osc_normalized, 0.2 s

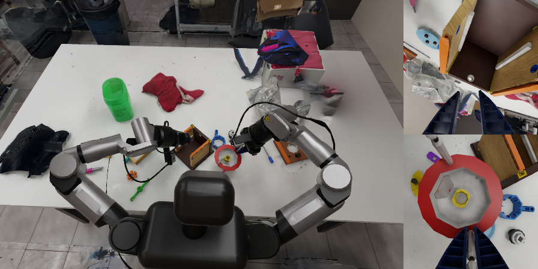R 386 -171 151, 2 42 -91, 91 36 19, 10. L 433 58 163, 45 -51 -73, 37 85 -36, 27. Camera -130 -32 1051, 55 3 -83, 5 -100 0

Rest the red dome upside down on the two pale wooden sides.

[0.004, 0.047, 0.030, 0.024, 0.015, -0.090, 1.00, 0.014, 0.028, 0.008, -0.046, 0.017, 0.040, 0.46]
